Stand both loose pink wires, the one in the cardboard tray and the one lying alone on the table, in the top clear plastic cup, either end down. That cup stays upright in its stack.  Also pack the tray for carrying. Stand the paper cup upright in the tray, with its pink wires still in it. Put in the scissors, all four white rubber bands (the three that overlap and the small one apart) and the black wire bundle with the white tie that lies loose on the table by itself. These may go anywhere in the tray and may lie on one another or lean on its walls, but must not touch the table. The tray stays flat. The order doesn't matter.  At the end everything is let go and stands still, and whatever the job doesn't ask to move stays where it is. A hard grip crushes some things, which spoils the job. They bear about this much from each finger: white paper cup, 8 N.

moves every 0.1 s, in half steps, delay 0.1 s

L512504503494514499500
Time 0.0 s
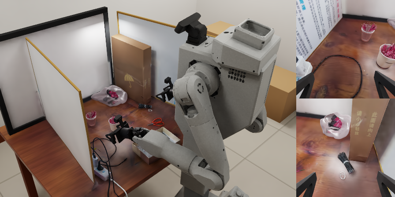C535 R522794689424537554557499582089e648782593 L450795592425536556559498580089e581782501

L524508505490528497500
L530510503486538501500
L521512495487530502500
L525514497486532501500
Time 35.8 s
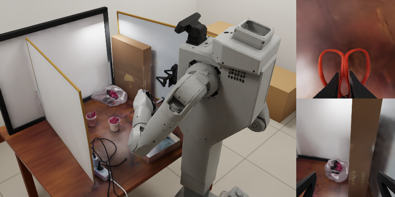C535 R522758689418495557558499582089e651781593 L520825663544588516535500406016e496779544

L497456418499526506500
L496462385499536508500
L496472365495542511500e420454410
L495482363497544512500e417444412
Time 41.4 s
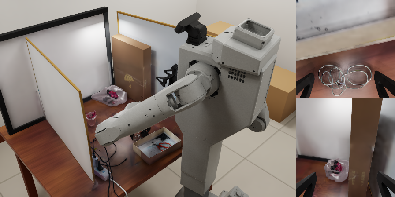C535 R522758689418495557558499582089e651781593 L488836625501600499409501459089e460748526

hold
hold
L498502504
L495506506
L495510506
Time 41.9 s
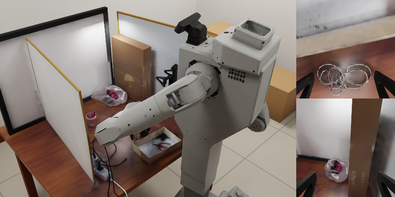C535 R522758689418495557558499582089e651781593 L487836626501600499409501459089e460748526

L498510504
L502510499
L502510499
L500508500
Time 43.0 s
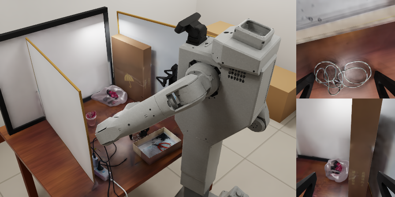C535 R522758689418495557558499582089e651781593 L486837627500600499409500459088e460749528

L500502500500498500495
L503502500500500500495
L503504500500500500495
L502502499500500500495
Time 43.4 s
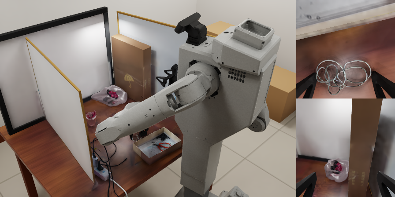C535 R522758689418495557558499582089e651781593 L486837628500600500409500458081e460749528

L502502496500500500495
L502502496500500500495
L502502496500500500495
L502502496500500500495
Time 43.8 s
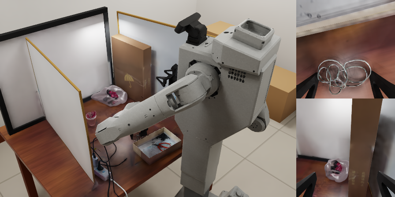C535 R522758689418495557558499582089e651781593 L486837628500600500409500458075e460749528

L502502496499500498495
L504482495499500498508
L505464494
L507448493
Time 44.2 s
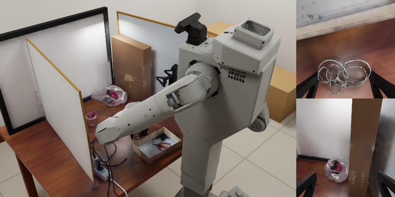C535 R522758689418495557558499582089e651781593 L487837627501600500409500458075e460749527

L500440493
L488458497
L485478503
L490492503
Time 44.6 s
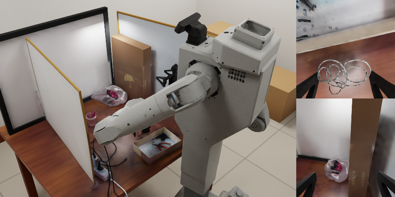C535 R522758689418495557558499582089e651781593 L489829626502600500409501459075e458746526

L491492501
L491494501
L491494501
L494496499
L497496500
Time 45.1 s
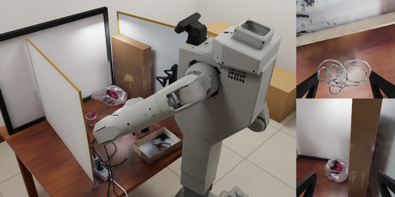C535 R522758689418495557558499582089e651781593 L489829626501600500409501459075e458746526

hold
hold
hold
L505472496500498500500
L510446493498496501500
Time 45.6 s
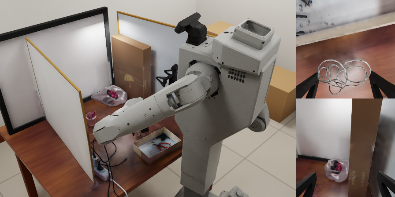C535 R522758689418495557558499582089e651781593 L489828625501600499409500459075e458745525

L545446467501484502500
L573456444504472502500
L606482421500466497500
L624512405497464492500e550556432
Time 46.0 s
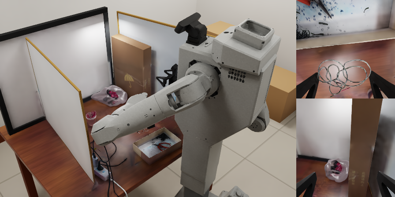C535 R522758689418495557558499582089e651781593 L497817620497600502416499445075e457745520

L629526426498458494500e564574451
L638530442500448497500e574582466
L618554459500456497500e570574481
L597574474499470496500e566566489
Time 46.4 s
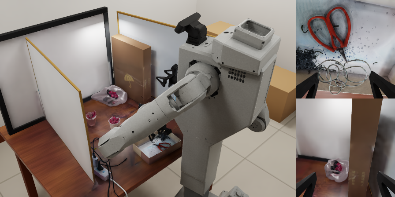C535 R522758689418495557558499582089e651781593 L518823606498600500438499422075e467755511

L559562489499488496500
L523540498
L500512507500500500515
L492498513501500502515
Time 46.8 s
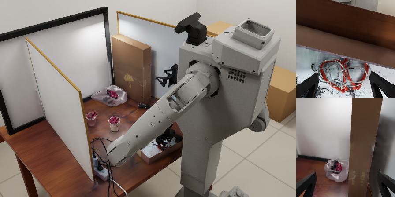C535 R522758689418495557558499582089e651781593 L527833603501600499442500419080e474763510

L497498507501500502509
hold
hold
hold
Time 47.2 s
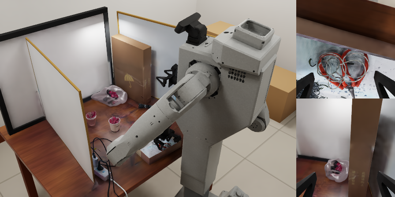C535 R522758689418495557558499582089e651781593 L526833604501600499442499418089e474762510

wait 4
L499472506500496497500
L500446510499492496500
L489432540498474487500
L478436565495456479500
L474456580495448476500
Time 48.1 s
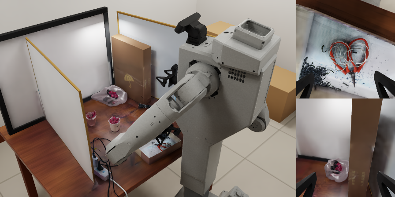C535 R522758689418495557558499582089e651781593 L525823608508600497454501411089e473762513

L480472578498448477500
L483484576500448476500e501506536
L485492575500446476500e503508532
L477498578499446478466
